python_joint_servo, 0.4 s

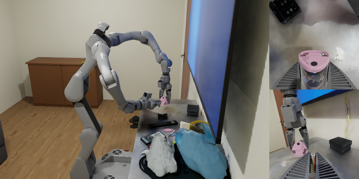R joints 9 -69 -128 -107 53 44 -8, 463 -46 131, 61 77 -21, 77 -63 -10, 12. L joints -50 34 128 -97 -20 21 -53, 510 134 69, 1 -1 -100, -83 55 -2, 75. Base. Camera 455 -1830 887, -10 93 -34, 99 11 0
right.servo_j([0.154, -1.205, -2.228, -1.863, 0.931, 0.765, -0.137])
right.gripper.move(0.012)
left.servo_j([-0.867, 0.586, 2.242, -1.695, -0.350, 0.364, -0.917])
left.gripper.move(0.075)
base.move(0.000, 0.000, 0.000)

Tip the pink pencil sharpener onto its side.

right.gripper.move(0.007)
left.servo_j([-0.812, 0.686, 2.167, -1.614, -0.506, 0.324, -0.916])
left.gripper.move(0.068)
base.move(0.000, 0.000, -0.001)
